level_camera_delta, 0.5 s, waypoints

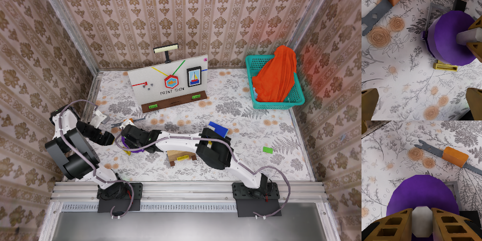R -263 874 404, -57 69 45, 66 5 75, 18. L -375 846 395, 41 90 13, 82 -30 -49, 92. Camera 949, -2 87 49, 100 3 0

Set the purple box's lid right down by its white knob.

R512494494499498496487 L500500500500500500501
